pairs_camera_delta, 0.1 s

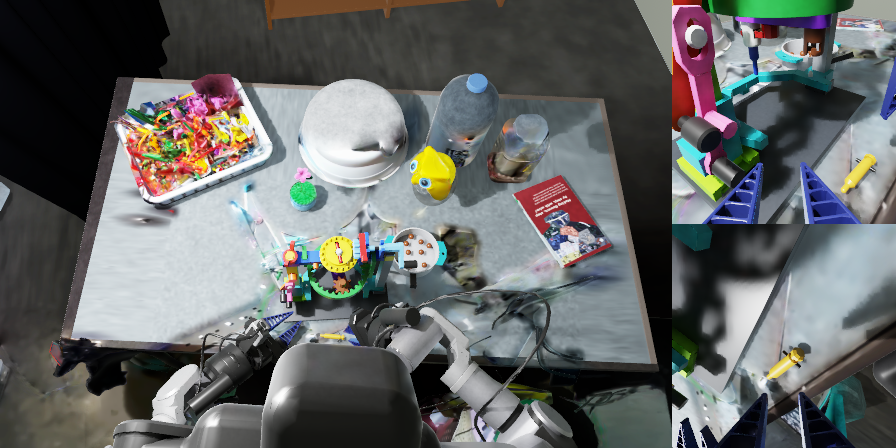R 33 267 1258, -40 12 91, 49 87 10, 24. L -100 228 1263, 72 -51 47, 67 69 -29, 29. Camera 1326, 2 -40 -91

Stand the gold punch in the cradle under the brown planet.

R: position x=-4 y=+4 z=+8 rotation rx=-6.4 ry=+1.6 rz=+6.8 grip=-1 | L: position x=+0 y=+0 z=+0 grip=+1
